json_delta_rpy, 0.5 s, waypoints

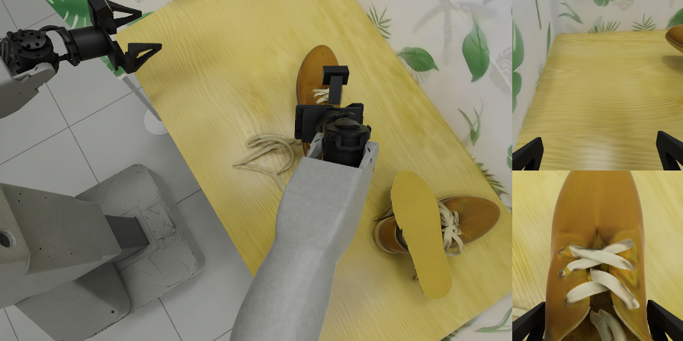R 678 -88 118, 31 46 -83, 85 -52 3, 79. L 446 250 145, 93 1 -37, 1 -100 0, 89. Base. Camera 436 -223 753, 9 16 -98, 86 -51 0

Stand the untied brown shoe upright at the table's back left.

{"right": {"position": {"x": 11.4, "y": 102.3, "z": -14.4}, "rotation": {"roll": 1.2, "pitch": 1.4, "yaw": -18.7}, "grip": 0.43}, "left": {"grip": 0.98}}
